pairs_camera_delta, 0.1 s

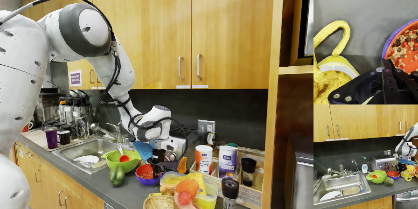R -6 339 768, -8 95 30, -45 -30 84, 2. Camera 482, -2 -99 -11

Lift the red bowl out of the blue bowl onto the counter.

position x=+15 y=-7 z=-5 rotation rx=-0.2 ry=-0.3 rz=+0.2 grip=-2
